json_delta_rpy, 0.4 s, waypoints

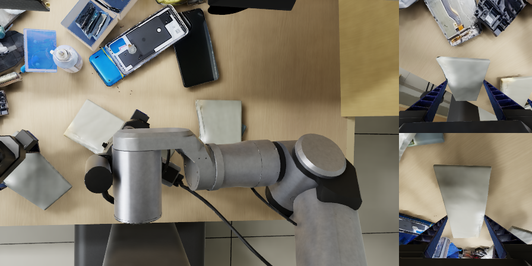R 236 41 46, 6 6 -100, -87 49 -2, 90. L 187 236 49, -12 -13 -98, 74 -67 0, 91. Camera 286 6 859, -3 -16 -99, 2 -99 16

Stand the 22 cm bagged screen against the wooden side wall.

{"right": {"position": {"x": 42.9, "y": -149.1, "z": 55.7}, "rotation": {"roll": -20.1, "pitch": 6.6, "yaw": 7.3}, "grip": 0.58}, "left": {"position": {"x": 0.1, "y": 0.0, "z": 0.0}, "grip": 0.58}}
